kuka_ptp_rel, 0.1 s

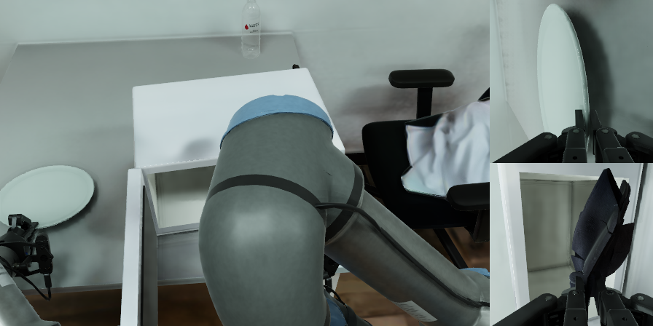R joints -14 -138 -153 66 34 128, 426 -71 196, 89 19 -40, -39 -8 -92, 11. L joints -49 -158 -131 70 56 112, 568 444 46, 86 0 -51, -51 0 -86, 7. Camera -122 -3 961, 68 -5 -73, -8 -100 0

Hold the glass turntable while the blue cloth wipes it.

R: PTP_REL {A1 -2.12, A2 7.14, A3 -1.65, A4 -2.29, A5 2.78, A6 -3.94}
R: GRIP(0.0)
L: PTP_REL {A1 -0.54, A2 2.73, A3 -0.55, A4 -2.65, A5 0.57, A6 0.16}
L: GRIP(0.0)
